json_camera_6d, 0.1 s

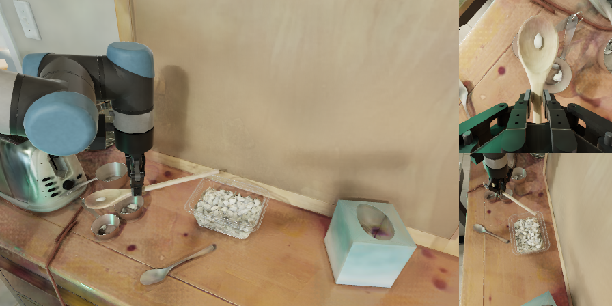R -210 73 638, -15 83 54, -33 -55 76, 16. Camera 547, 4 -82 -57
{"arm": {"position": [-0.210, 0.073, 0.638], "rotation": [-0.932, 0.063, -0.357, -0.331, -0.554, 0.764], "gripper": 0.016}}

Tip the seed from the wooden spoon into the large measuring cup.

{"arm": {"position": [-0.225, 0.059, 0.656], "rotation": [-0.990, -0.137, 0.016, 0.092, -0.567, 0.818], "gripper": 0.000}}
